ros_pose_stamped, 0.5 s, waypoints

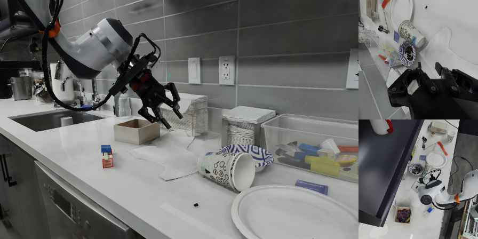R 567 9 129, 29 -59 -75, -47 60 -65, 46. Camera 140 -523 288, 63 75 -22, 76 -65 -3
pose: {position: {x: 0.5666, y: 0.0092, z: 0.1287}, orientation: {x: -0.282, y: 0.893, z: -0.348, w: 0.052}}
gripper: {position: 0.0457}

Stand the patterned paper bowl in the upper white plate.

pose: {position: {x: 0.6463, y: -0.0523, z: 0.0751}, orientation: {x: -0.163, y: 0.871, z: -0.456, w: 0.082}}
gripper: {position: 0.0221}
